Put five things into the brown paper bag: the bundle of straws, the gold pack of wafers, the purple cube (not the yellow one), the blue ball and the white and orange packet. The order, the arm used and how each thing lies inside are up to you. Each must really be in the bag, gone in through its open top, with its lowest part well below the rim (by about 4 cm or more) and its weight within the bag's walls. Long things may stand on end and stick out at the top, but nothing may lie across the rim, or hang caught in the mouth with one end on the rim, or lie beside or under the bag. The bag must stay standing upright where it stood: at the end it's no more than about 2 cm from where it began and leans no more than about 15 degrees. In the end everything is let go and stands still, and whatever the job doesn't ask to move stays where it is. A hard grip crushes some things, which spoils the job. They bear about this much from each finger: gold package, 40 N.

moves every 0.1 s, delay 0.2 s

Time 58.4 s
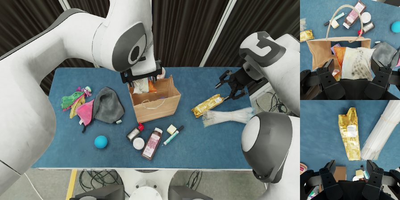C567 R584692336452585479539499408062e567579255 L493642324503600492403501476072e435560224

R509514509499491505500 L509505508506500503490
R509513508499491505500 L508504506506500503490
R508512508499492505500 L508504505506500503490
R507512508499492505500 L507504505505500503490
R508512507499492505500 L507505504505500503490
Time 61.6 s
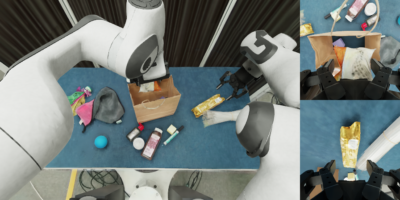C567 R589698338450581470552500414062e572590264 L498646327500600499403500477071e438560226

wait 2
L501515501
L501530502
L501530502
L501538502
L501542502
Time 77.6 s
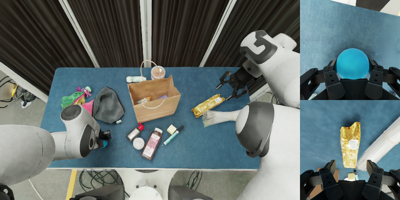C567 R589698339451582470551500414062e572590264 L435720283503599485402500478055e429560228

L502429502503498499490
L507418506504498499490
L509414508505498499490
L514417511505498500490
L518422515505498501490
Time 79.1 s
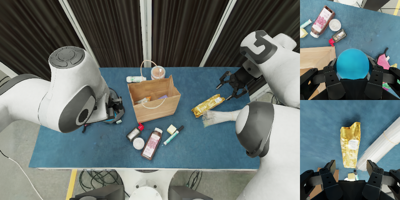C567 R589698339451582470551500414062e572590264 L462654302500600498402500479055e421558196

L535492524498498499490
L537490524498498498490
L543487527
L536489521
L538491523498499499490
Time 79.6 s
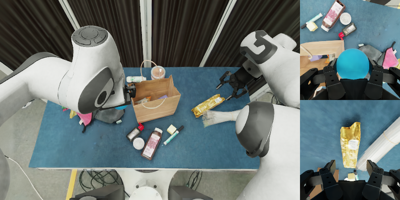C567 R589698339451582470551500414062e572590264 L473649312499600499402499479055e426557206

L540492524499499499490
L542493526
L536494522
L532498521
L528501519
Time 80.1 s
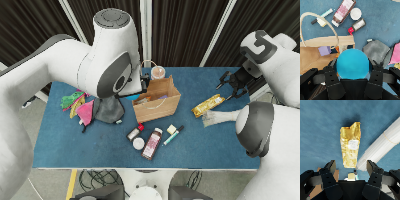C567 R589698339451582470551500414062e572590264 L484646318499600500402499479055e430557213

L526502517
L524502514499498499490
L521502512
L519501510
L517500510
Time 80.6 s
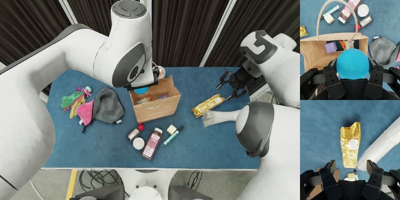C567 R589698339451582470551500414062e572590264 L491647323500600500402500478055e434559220

L516500509
L516500509
L516501509
L513501507
L511501505
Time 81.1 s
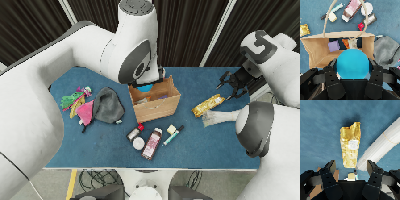C567 R589698339451582470551500414062e572590264 L494647326500600500402500478055e436559223

L509500503
L508500502
L508499502
L507500502
L505500502
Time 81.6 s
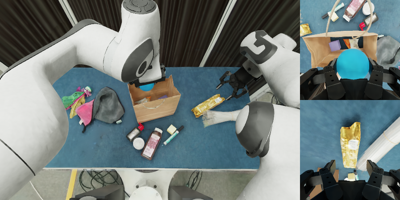C567 R589698339451582470551500414062e572590264 L495647326500600500403500478055e437560224

L503501502
hold
hold
hold
L499499498
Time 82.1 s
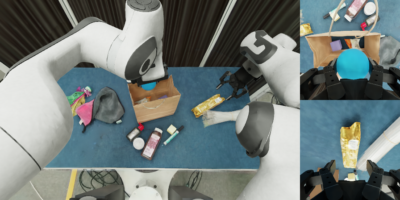C567 R589698339451582470551500414062e572590264 L497648327500600499403500477055e437560226

L499499498
L499499498
L499499498
L499499498
L499499499
L499499499
R500506499500500500518 L500514499
R499511499500501500518 L501529499
R498517499500501500517 L501543499
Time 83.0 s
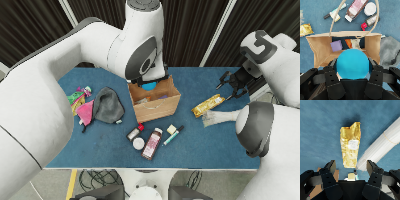C567 R589699339451582470551500414063e572590264 L497648327500600499403500477055e438561226

R498520500 L502554501
R498522500 L502559502
R497523500 L503559502
R497523501 L502557502
R496523501 L502556501
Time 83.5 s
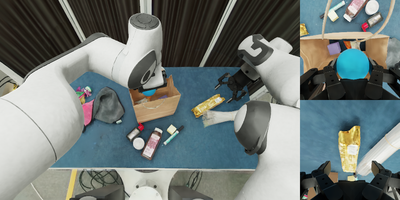C567 R589705338450581469551499414080e572593266 L497663327500600498403499477055e439562230

R496516501 L502540501
R496515501 L502539501
R497514501 L502541501
R497515502 L502544501
R497512502 L501537501
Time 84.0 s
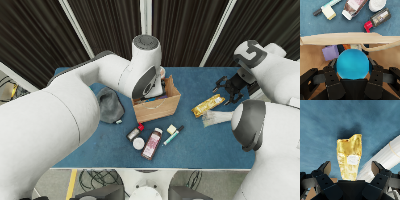C567 R589712338450581469551498414080e573596268 L497679327500600497403500477055e442565236

R497512502 L501535501
R497511502 L501531502
R497511503 L501528502503501500490
R497510503 L501525501503501500490
R497508503 L501521501503501501490
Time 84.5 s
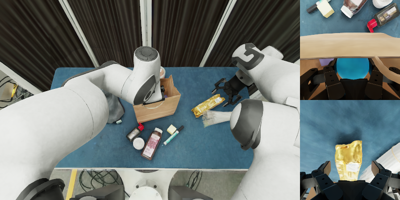C567 R589716337450581469551498414080e573597269 L497690327501600497403500477055e445567240

R497507503 L500518501
R497506504 L500516501503502501490
R497506504 L500516501503502501490
R497506504 L500516501503502501490
R497507504 L500517501503502501490
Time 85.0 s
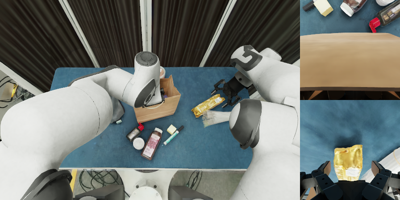C567 R589718337450581469551498414080e573599270 L497695327501600497403500476055e446569243

R497506504 L500516501503502501490
R497505504 L500513501503502501490
R497503504 L500510501503502501490
R498502504 L500508501503502501490
R498501503 L500507501503502501490
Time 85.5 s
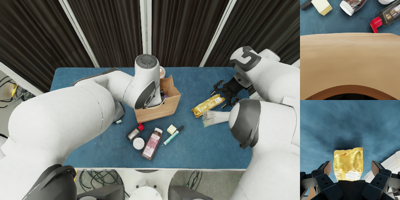C567 R588720338451581469551499414080e573599270 L497698327501600497403500476055e447570244

R499500502 L499506501502502501490
L499504500
L499502501
hold
hold
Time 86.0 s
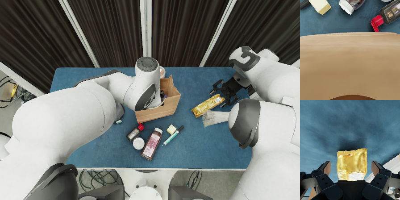C567 R588720339451582470551499414080e573599270 L497700327501600499402500478055e447570244

hold
hold
hold
hold
hold
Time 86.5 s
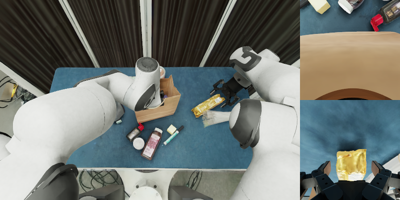C567 R588720338450582471551500414080e573599270 L497700327500600499402500478055e447570244

R499500499500501500460 L500500500500500500517
R500500499500501500460 L500499500500500500517
R500500499500501500460 L500499500500500500517
R500500499500501500460 L500500500500500500513
R500500498500500500460
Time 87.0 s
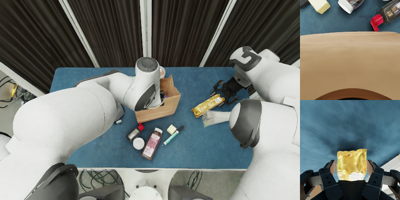C567 R588720339450582471550500414048e574599270 L497700327500600499402500478071e447570244

R499501498500500500460
R499501498500500500460
R499501498500500500460
R499501498
R499501498
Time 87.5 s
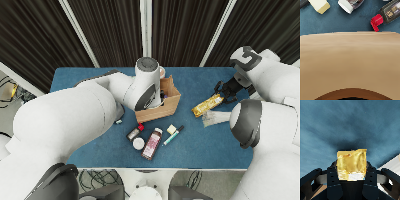C567 R588720339450582471550500413042e573598269 L497700327500600499402500478072e446569243

R499501498
R499501498
R494490506 L500485500
R489480515 L500470500
R490459515501500498490 L500448500
R493437514501501497490 L499430498
R497420510504502491490 L499419497
R499411504505503487490 L499415495
R498410496506503482490 L496418493
R496413492508504480490 L495423493
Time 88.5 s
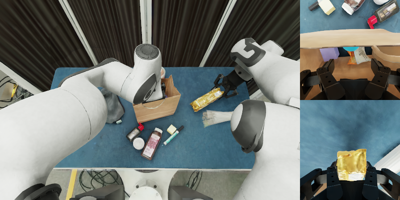C567 R585704345453585477548503412042e570590264 L497679329500600501402500478072e443565236

R493425490507504480490 L482442490
R491435489507504482490 L471459488
R492443489506504483490 L461473486
R493448491506504483490 L455482483497502499500
R494449492506504483490 L451486480497503499500
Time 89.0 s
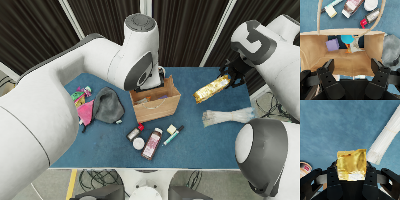C567 R582677344472595488545502411042e561572248 L491656328499600502403500476072e436560225

R493448493506504483490 L450487477497503499500
R491447494506504483490 L450487476498503498500
R489447494506504483490 L450486475498503498500
R488447495507504483490 L450487475498503498500
R486448495507504483490 L450487474498504498500
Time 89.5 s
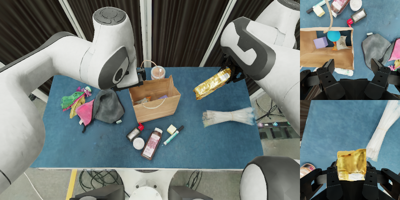C567 R578660343491600496541500409042e556563233 L474651325499600501403499475072e430558217

R484449495507505483490 L451488475498504499500
R483450494507505483490 L451489475499504499500
R481452495507505483490 L451490476499504499500
R480453494507505483490 L450491476499504499500
R479453493507505483490 L450491476499504499500
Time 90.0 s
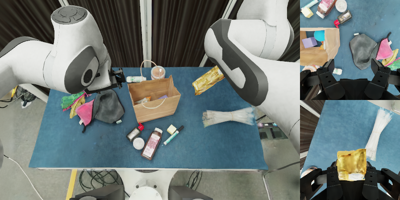C567 R569645342511599504538500408042e553559222 L456647321500600501403500475072e425557208

R478455492506506483490 L450491476499504499500
R476456491506506482490 L451492476499504500500
R476456491506506482490 L451492476499504500500
R485466493504505487490 L467494480499504499500
R484467494504506487490 L467495480499504499500
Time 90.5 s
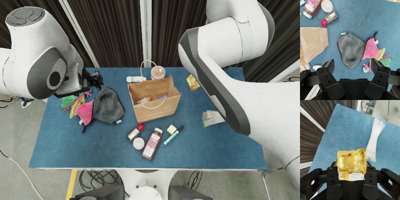C567 R557632340530595512535500406042e550558214 L437644317499600501403499475072e420557200

R483466495505506485490 L464495479499504499500
R478462496506507483490 L458495478498504500500
R469461496506507482490 L453494477498503499500
R465461496507507482490 L451494477499503499500
R464463498507507482490 L452494477499504499500
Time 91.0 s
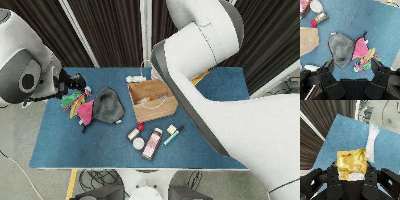C567 R546626336545588515533499405042e548557212 L423642313499600500403499475072e418558195

R464468500507507483490 L455496477499504499500
R464473503506508483490 L459497477499504499500
R466477505506508484490 L464498479499504499500
R475480509505507488490 L475499481499504499500
R480484510505507489490 L483500483499504499500
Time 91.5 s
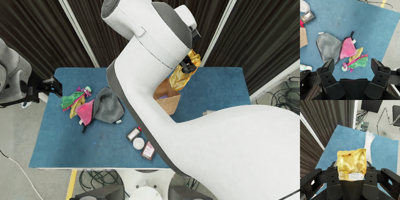C567 R529620331561577518530499405042e544558213 L405641310499600500403499474072e416558191

R486486510505507490490 L489501485499504499500
R488486509505507491490 L491502486499504499500
R488486509505506492490 L492502487499504499500
R490485508505505493490 L493502487499504499500
R492484508505505493490 L494502488500504498500
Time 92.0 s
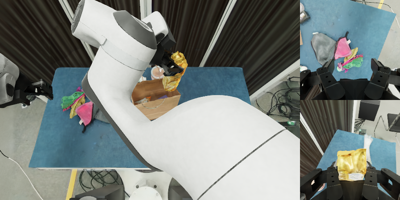C567 R521621331568571518528498404042e540559219 L399641308499600500403499474072e416559190

R494483508504506494490 L494501488500504498500
R494483508504506494490 L494501489500504499500
R494483509505506494490 L495501489500504499500
R494483509505505494490 L496501489500504499500
R497483509505505495490 L497501490500505499500
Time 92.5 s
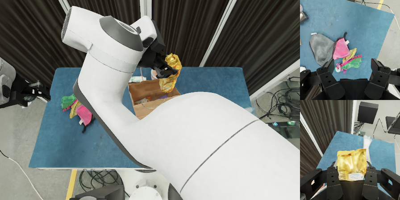C567 R517622330571568518527497404042e538560221 L397642307499600500403499474072e416559190

R499482509504505496490 L498501490500505499500
R502481509504505496490 L499500490500504499500
R503480509504505496490 L499500491500504499500
R503481509504505496490 L499500491500504499500
R502481509504505497490 L500500491500503499500
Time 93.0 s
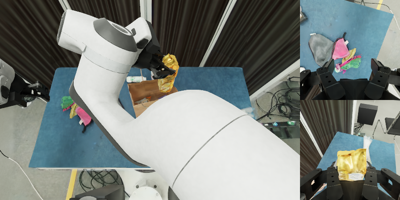C567 R516622331573566518526497404042e536561223 L396642307499600499403499476072e416559189

R501484508504504498490 L501499493
R499487507503503499490 L503499496
R499491505 L503499498
R500494502 L503499500
R500497501
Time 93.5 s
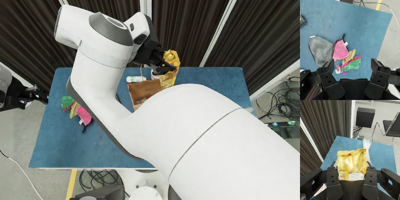C567 R516618333575564517522500403042e536562225 L396642304500600500402500478072e416559187

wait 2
R501501498
R501501498
R501501498 L500500502
R501501498 L500500502
R501501498 L500500502
R501501498 L500500502
R501501498 L500500502
R501516498 L500500502
R501530498 L499500502
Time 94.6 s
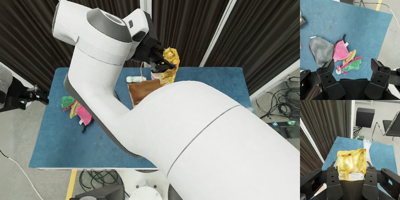C567 R516618333575564517522500402042e535562226 L396642304500600500402500478072e416559187

R501543499 L499500502
R500551501 L499500502
R499553502 L499500502
R499553503 L499500502
R499551504
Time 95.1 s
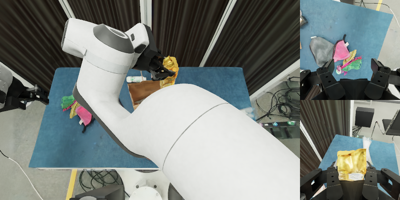C567 R516631332576563516522499402042e535562227 L396642304500600500403500478072e416559187

R499547504
R500532505
R500527505
R499523505
R499522505
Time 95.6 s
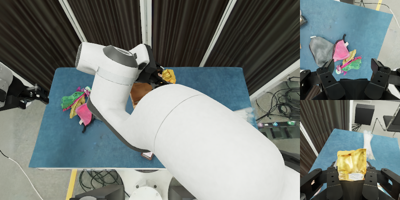C567 R517647331576563516521498402042e533564231 L396642305500600499403500478072e416559188

R499521504
R499518504
R499515505
R499513505
R499513505
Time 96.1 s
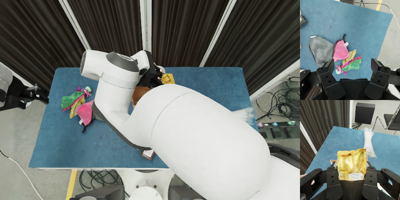C567 R516654331576563516522499402042e533565233 L396642305500600499403500478072e416559188

R499513505
R499514505
R499512505
R499509505
R499506504
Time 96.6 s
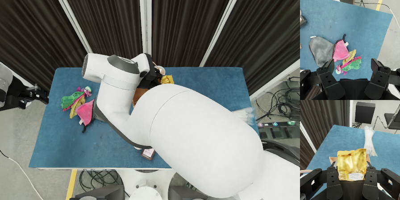C567 R516657331576563516522499402042e532566234 L396642305500600499403500477072e416559188

R499504504
R499504504
R500503504
R501503502
R501502502
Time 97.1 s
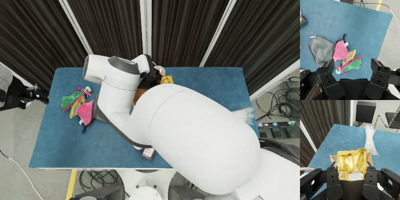C567 R516658332575564517522500403042e532566235 L396642305500600499403500477072e416559188

hold
hold
hold
hold
hold
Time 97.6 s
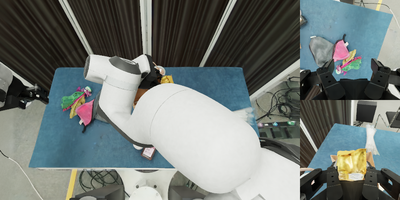C567 R517659333575564517522500403042e532566235 L396642305500600499403500477072e416559188

R499500499500500500514
R499500499500500500512
R499500500500500500512
R499500500500500500507
hold
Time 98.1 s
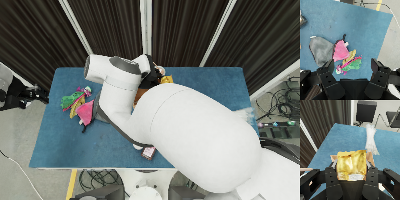C567 R516659333575564517522500403054e532566235 L396642305500600499403500477072e416559188

hold
hold
hold
hold
hold
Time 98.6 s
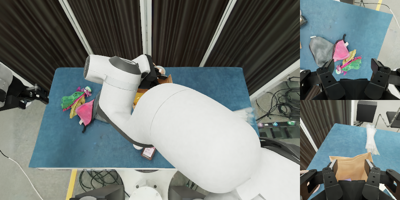C567 R516659333575564517522500403054e532566235 L396642305500600499403500477072e416559188

hold
R493487498
R487474496
R500468493499501505500
R515467491497501510500
R533479487495501515500
R545492487494501517500
